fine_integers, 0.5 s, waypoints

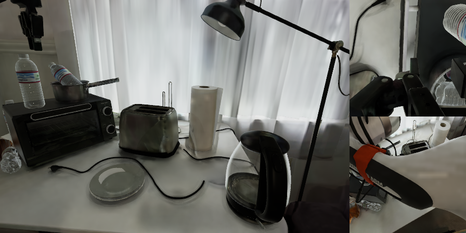R 483 324 422, 3 7 -100, 33 94 8, 37. Camera 47 -304 403, 90 30 -33, 32 -95 2
48294,32353,42172,5300,30758,1166,3741

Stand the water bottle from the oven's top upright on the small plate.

49266,38629,44397,5815,30930,-12,5976
